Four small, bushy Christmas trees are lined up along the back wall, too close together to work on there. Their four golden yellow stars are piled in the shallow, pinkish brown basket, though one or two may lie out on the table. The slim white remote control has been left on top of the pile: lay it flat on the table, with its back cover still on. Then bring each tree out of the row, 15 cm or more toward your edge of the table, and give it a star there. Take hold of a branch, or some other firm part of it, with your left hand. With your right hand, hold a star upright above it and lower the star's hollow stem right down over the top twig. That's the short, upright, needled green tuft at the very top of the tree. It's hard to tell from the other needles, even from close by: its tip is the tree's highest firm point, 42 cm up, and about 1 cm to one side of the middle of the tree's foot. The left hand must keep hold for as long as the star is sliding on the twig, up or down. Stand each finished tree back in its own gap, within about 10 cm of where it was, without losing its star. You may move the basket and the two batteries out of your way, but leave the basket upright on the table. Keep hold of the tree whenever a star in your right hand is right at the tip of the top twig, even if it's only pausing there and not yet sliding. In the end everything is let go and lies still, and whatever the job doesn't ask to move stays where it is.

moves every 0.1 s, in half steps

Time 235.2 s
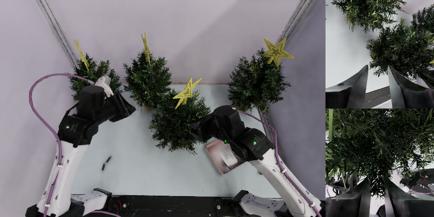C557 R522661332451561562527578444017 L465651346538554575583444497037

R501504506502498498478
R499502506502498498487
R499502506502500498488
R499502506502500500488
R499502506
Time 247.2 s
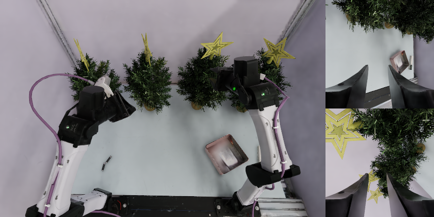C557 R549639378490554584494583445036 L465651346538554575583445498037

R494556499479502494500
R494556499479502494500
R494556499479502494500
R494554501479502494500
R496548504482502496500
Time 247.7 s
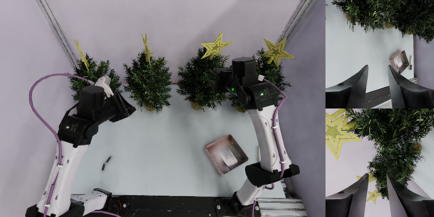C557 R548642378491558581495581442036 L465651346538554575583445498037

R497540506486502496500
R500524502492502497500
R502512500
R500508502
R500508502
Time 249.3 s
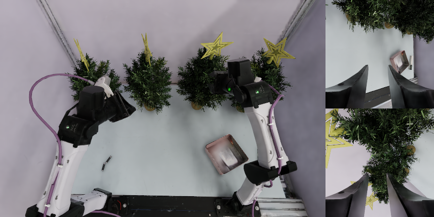C557 R548647378493562578495578437036 L465651346538554575583445498037

R500494500
R500496500
hold
hold
hold
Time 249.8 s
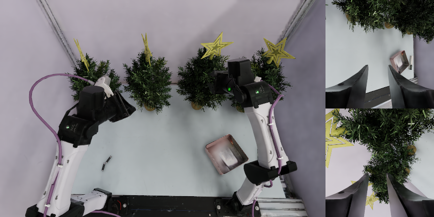C557 R548647378493562578495578438036 L465651346538554575583445498037

hold
hold
hold
hold
hold
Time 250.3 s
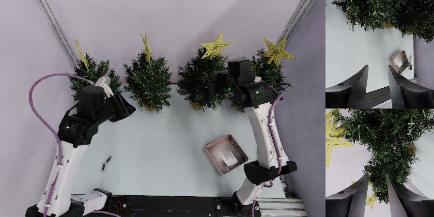C557 R548647378493562578495578438036 L465651346538554575583445498037

done
